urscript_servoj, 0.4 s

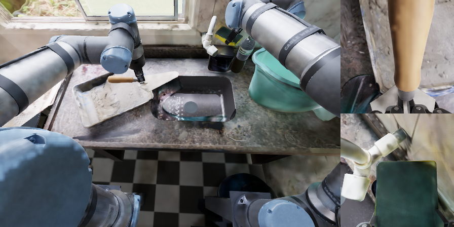R joints -79 -117 -79 -60 100 -42, 736 -247 203, 20 22 -95, 81 -59 3, 71. L joints -91 -99 -107 -64 90 -114, 518 166 148, 1 1 -100, 93 37 2, 9. Camera 68 -2 743, 43 4 -90, 4 -100 -3
servoj([-1.3701, -2.0455, -1.3712, -1.0458, 1.7539, -0.7325]) # right
rq_move(48) # right
servoj([-1.5942, -1.7232, -1.8605, -1.1143, 1.5786, -1.9837]) # left
rq_move(228) # left

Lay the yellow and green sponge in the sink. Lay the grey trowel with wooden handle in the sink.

rq_move(164) # right
servoj([-1.9227, -1.8458, -1.7818, -1.0597, 1.5921, -1.9764]) # left
rq_move(254) # left
